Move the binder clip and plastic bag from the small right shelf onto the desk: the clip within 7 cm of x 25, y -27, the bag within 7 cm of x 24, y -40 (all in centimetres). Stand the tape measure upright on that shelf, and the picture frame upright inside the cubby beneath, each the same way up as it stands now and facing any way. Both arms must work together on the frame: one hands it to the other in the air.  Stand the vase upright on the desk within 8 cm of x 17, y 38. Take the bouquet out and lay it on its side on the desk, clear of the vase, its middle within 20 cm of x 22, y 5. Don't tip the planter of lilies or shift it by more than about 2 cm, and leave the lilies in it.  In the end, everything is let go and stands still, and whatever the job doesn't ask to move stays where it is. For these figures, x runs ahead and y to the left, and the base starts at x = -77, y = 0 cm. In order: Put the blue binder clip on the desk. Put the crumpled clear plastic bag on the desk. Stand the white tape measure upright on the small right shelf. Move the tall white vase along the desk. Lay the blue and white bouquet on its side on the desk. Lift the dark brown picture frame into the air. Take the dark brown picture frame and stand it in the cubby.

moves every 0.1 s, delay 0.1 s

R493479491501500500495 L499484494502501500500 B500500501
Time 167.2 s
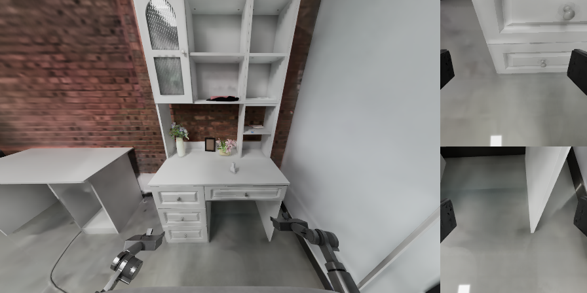C524 R601703395497567574600503501094e608662258 L393717379500568573600501499093e386664241 E500524

R485458482502500500495 L498463493505502499500
R482452478502500499493 L497459490505503499500
R483451478502501499494 L497461490504503499500
R482452478501501500492 L497459490505502499500
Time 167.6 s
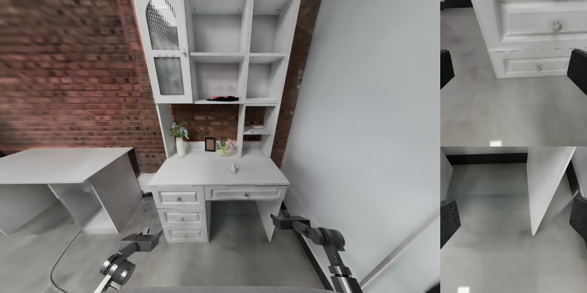C524 R595686388498565576600502501086e605663255 L393705374503564576600500496093e382663236 E500524

R483453479501500500493 L497459490505502499500
R483451481502500499492 L498459489505503499500
R483450483502501499493 L494461487505502500500
R489471490 L498475495503501500500
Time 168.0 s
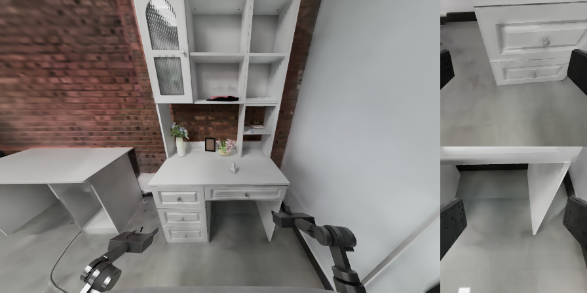C524 R588666379499564577600500501076e600663256 L393690369506560580600498493093e371659233 E500524

R489470493502500500494 L495469489504504502500e311353614
R485457490502500500494 L493461482505505502500e350329633
R482448492503500500493 L482455477507505501500e395344596
R489470496501500500495 L471464477504502503500e439382554
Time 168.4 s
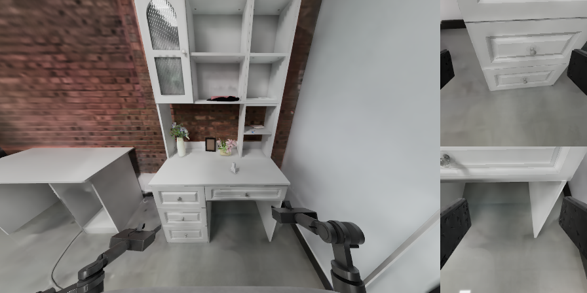C524 R583651375500562579600500500068e595660263 L398681368511557582599497489093e327631257 E500524

R489468497501500501500 L475463481503502503500e468418517
R484455497502500501500 L491460489507504500500
R489468498 L499473494502501500500
R489467499501500500500 L499473493500501501500
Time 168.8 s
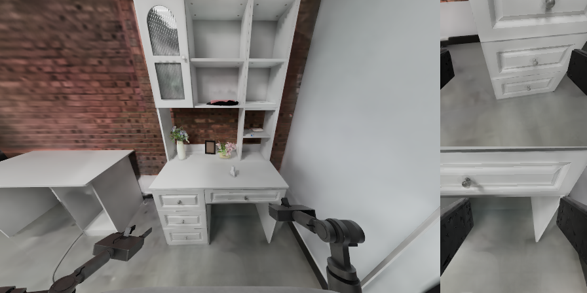C524 R577642378499560580600500501066e590656269 L390673365512551585599500486093e311605271 E500524

R484456499501500500493 L499464491505503498500
R488466501502499500493 L499473493502501500500
R489467501502499500500 L499473493501501501500
R485456502 L499464491505503498500
